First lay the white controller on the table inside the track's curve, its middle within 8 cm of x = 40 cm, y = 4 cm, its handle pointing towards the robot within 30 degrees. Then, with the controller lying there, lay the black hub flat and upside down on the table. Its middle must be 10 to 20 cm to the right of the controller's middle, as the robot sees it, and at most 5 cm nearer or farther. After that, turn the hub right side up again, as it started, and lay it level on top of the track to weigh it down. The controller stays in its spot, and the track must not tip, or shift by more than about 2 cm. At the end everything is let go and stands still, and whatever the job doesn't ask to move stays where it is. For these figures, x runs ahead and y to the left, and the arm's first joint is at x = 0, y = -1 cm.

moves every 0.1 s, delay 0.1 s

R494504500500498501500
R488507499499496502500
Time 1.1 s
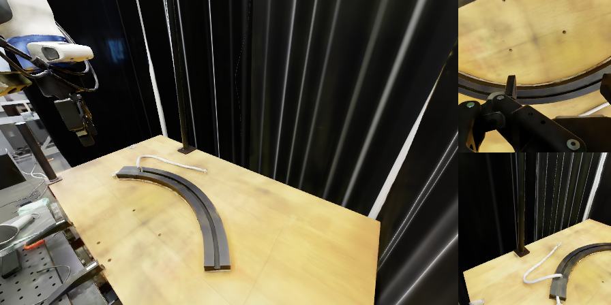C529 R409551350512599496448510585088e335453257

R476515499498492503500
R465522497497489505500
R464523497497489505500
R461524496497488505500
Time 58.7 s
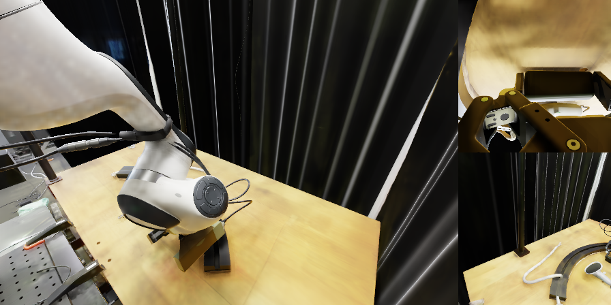C529 R445620344451576543434500424072e423474273

hold
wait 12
R498500499
R498501499
R498501499499500500515
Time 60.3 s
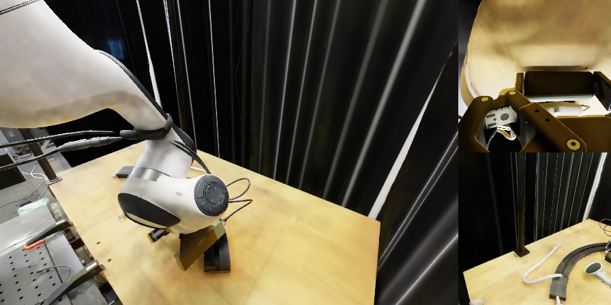C529 R445620344451576543434500424072e423474274

R499501500499500500515
R500500500499500499515
R500500500499500499510
hold
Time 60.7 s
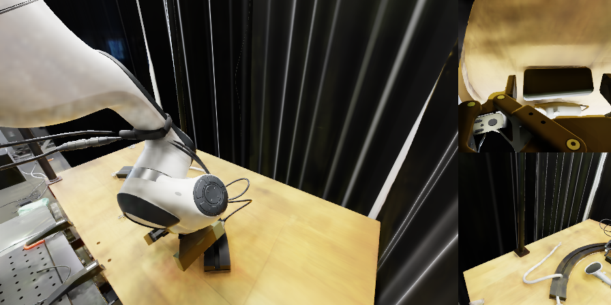C529 R445620344451576542435500424088e423473274

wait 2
R501502500
R502502500
R502502500
R502502500
R503498499
R505494497499501498500
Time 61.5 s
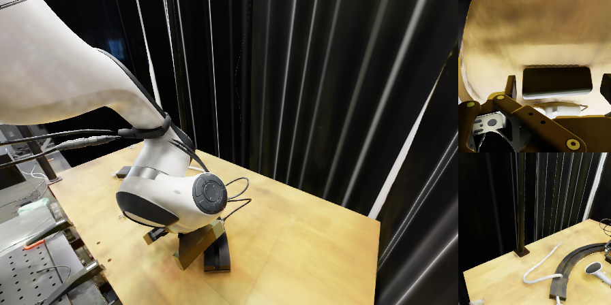C529 R445620344451576542435500424088e422473274

R508484494496501496500
R511476491493500494500
R508474492488499490500
R503475494484498488500
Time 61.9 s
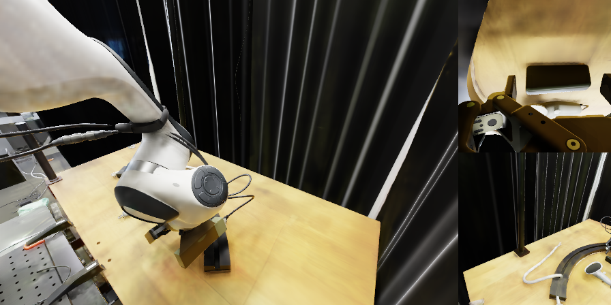C529 R448616342455580539434500425088e418469277

R496482497480497486500
R492487499478496485500
R491491499476496484500
R492493499476497484500
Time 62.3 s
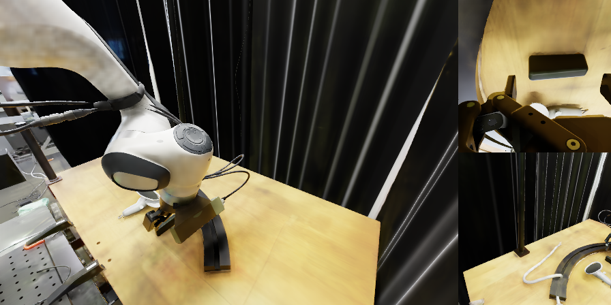C529 R448612343465591524435495424088e410461284

R493493499476498484500
R494493499477498484500
R495494499478499483500
R496495499478500483500
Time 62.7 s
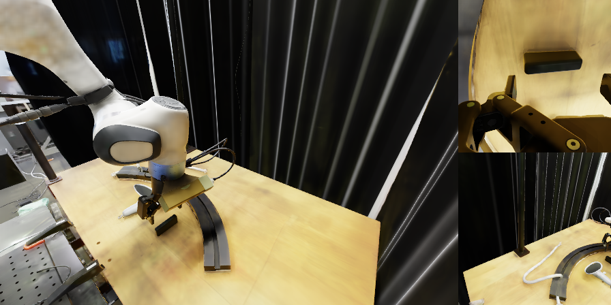C529 R445609345482598497436486424088e400457295

R497497499480500482500
R497500499481500481500
R497502497483500479500
R498504496484500478500
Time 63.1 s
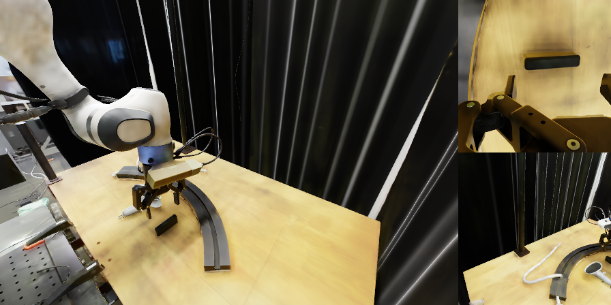C529 R444609347503598479434486426088e394455301

R498504495484500477500
R499504495484500477500
R501505496484499477500
R502507497484498477500
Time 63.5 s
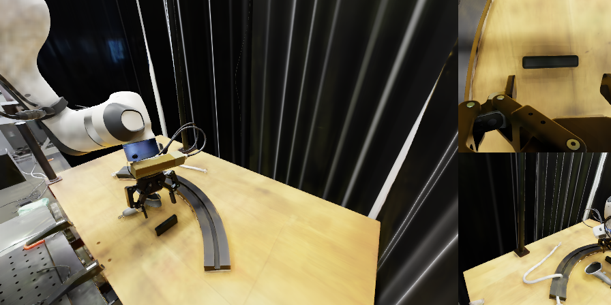C529 R441609347525591466432492427088e390456307

R504508498484498477500
R507509501484497476500
R510511502485497477500
R512514503485497479500
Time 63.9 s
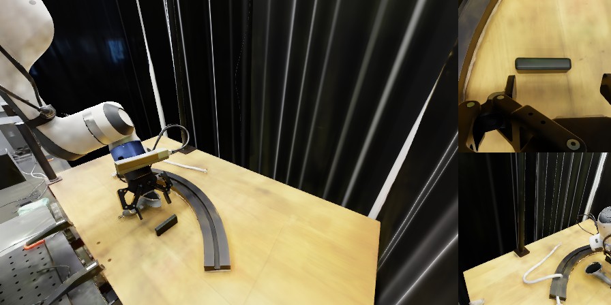C529 R439609346543579456432496426088e388458314

R515519500489498484500
R518522498492499489500
R519521497495499493500
R520519495496500496500
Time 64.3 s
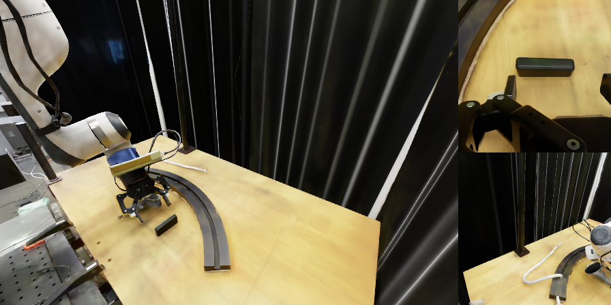C529 R440613346555567451434499425088e389463322

R518516496497500497500
R516514497498499497500
R515514498498499497500
R513514498498499498500
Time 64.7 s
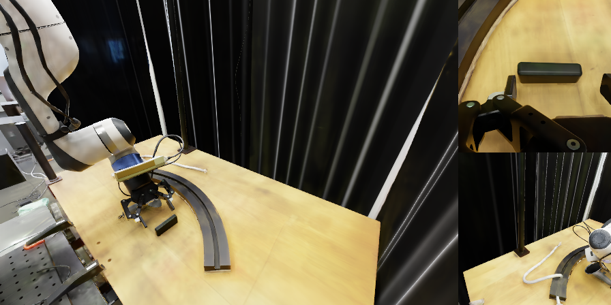C529 R442616344556566450434499425088e391466325

R513515498
R513515498
R512514498
R510512499
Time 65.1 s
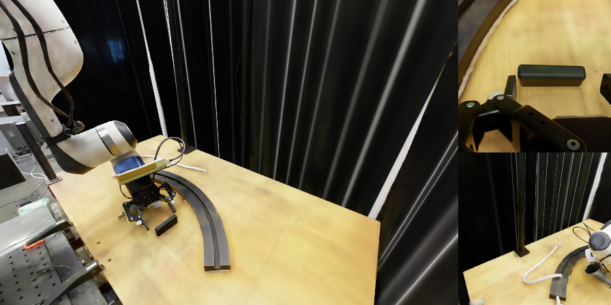C529 R444617343556565449434499425088e392467326

R509510500
R509509501
R509509501
R509509501
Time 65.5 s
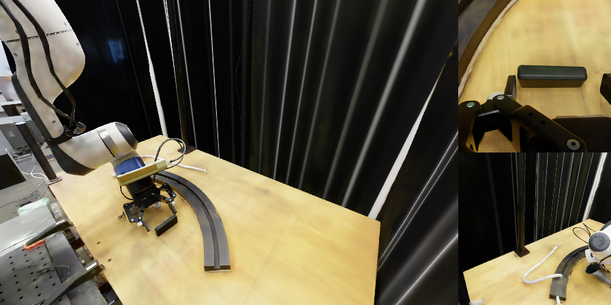C529 R444618343556565449434499425088e393468326

R507508500
R505506499
R503503500
hold
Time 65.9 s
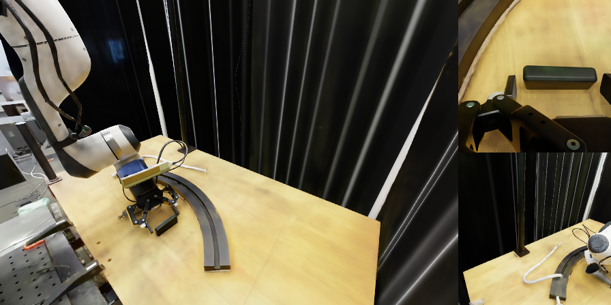C529 R446620343557565449434499425088e394469327

hold
R499497501
R498497500
R499498499
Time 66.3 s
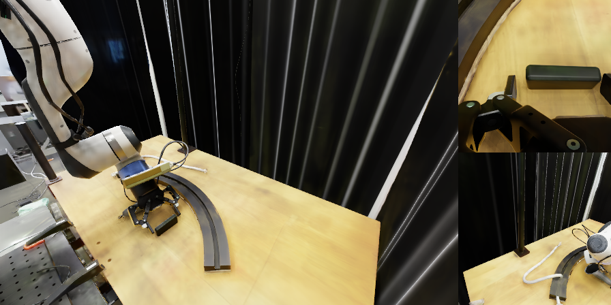C529 R446621344557565449434499425088e395470328

R499498499
R500498498
R500498499
R499498499
R499498499
R499498499
R499498499
R499498499
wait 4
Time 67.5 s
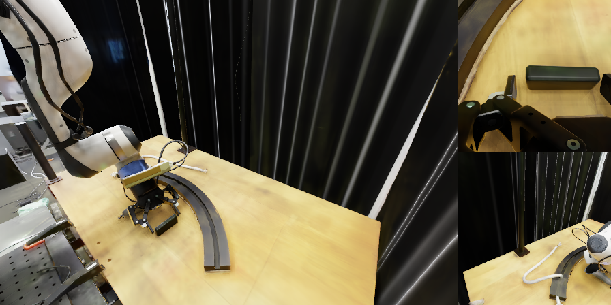C529 R446620344557564449434499425088e395470327

hold
hold
hold
hold
R500501501500500500460
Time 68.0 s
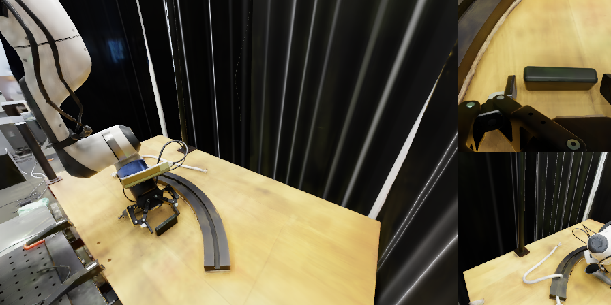C529 R446620343557564449434499425088e394469327

R500501501500500500460
R500501500500500500460
R500501500500500500460
R500501500500500500460
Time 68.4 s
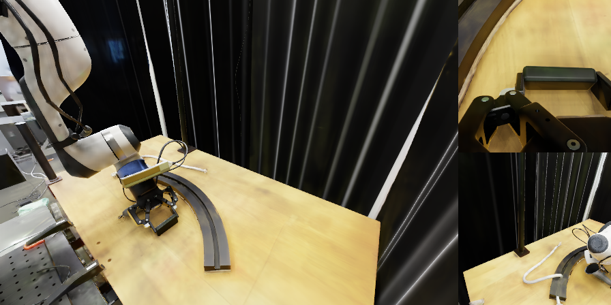C529 R446620343557564449434499425072e394469327

R500501500500500500460
R500501500500500500460
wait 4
R500496501501501501490
R500491501502501503490
R500479501505502506490
R499467501507504510490
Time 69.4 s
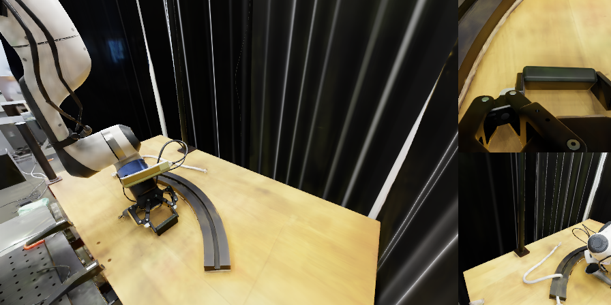C529 R446619344557565449433500425072e394467325

R500462503510504516490
R501460505512504519490
R504469510514504521490
R506479513515504523490
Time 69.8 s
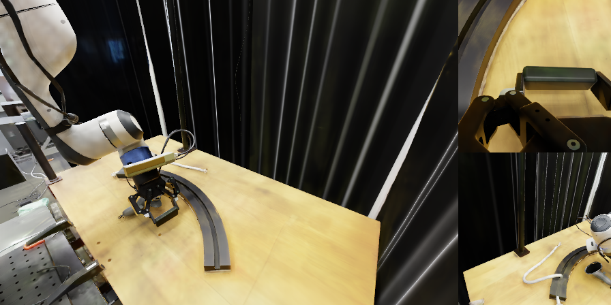C529 R447610345543577453429497430072e393461316

R507488518516503524490
R508493521516503524490
R511495525517502523490
R513496528517502523490
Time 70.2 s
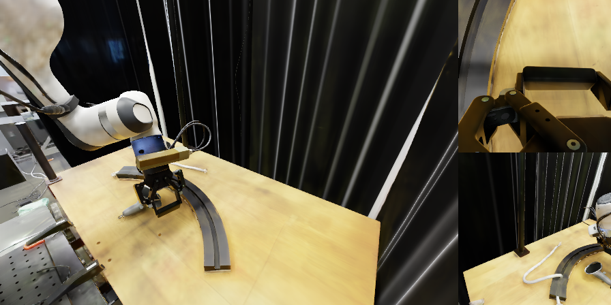C529 R448607349520591463426489434072e393457308

R515496529518501523490
R517497530519501522490
R518500532521501520490
R519503533523500519490
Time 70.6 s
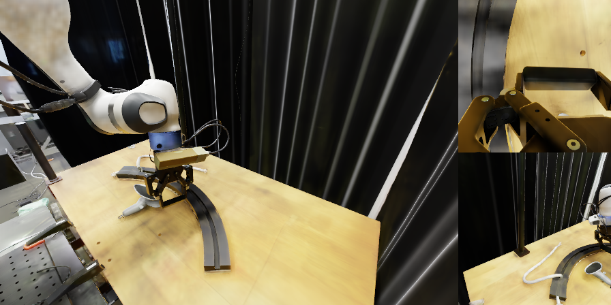C529 R451604354497597477426483435072e398458303

R520505535524500517490
R521505536526501515490
R522505536527501514490
R522505536527502513490
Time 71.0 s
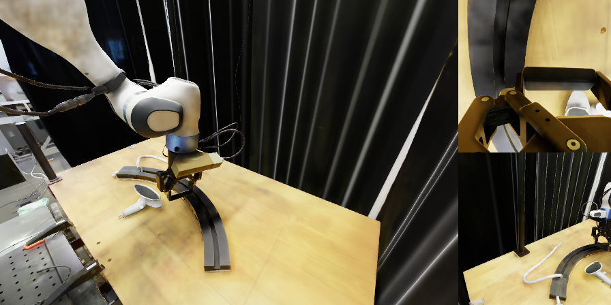C529 R454604362480598499426484434072e405461299

R522505535528502513490
R522505534528503512490
R519506529529504512490
R516507525529504511490
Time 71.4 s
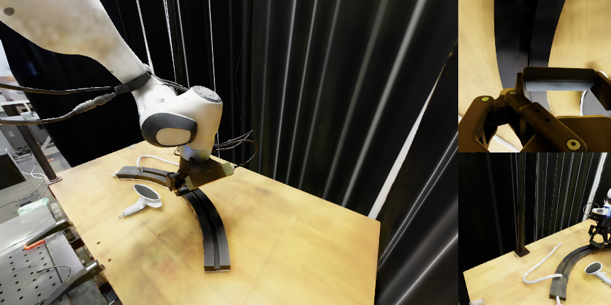C529 R458605368468592523425490434072e414466292

R513509519527505510490
R511511515525505509490
R510512513519503506490
R509512513514502503490
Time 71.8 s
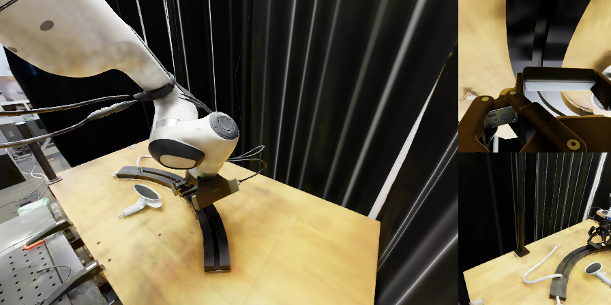C529 R459608370460581543422495437072e422472285

R509510513510501501490
R508508513507501499490
R509507512506500498490
R510506510505500498490
